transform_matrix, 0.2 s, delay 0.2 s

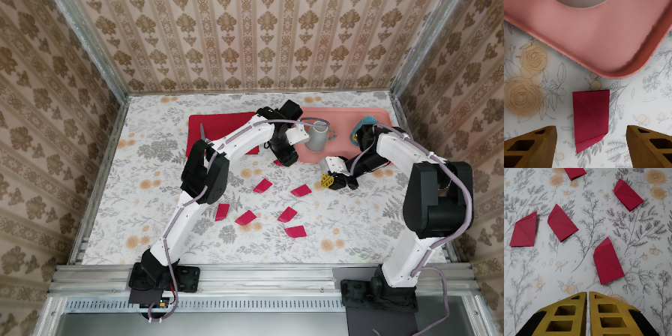R 300 -157 88, -19 68 -71, 96 27 -1, 0. L 427 -32 45, 16 -25 -96, -83 -56 1, 51. Camera -93 20 851, 49 6 -87, 8 -100 -2
right matrix: -0.186 0.964 -0.191 0.300 0.687 0.267 0.676 -0.157 0.703 -0.006 -0.711 0.088; gripper: 0.000
left matrix: 0.536 -0.829 0.159 0.427 -0.792 -0.559 -0.245 -0.032 0.292 0.005 -0.956 0.045; gripper: 0.051

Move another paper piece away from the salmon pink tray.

right matrix: -0.186 0.964 -0.192 0.300 0.686 0.267 0.676 -0.157 0.703 -0.006 -0.711 0.088
left matrix: 0.544 -0.824 0.157 0.427 -0.788 -0.566 -0.240 -0.033 0.287 0.007 -0.958 0.022; gripper: 0.053
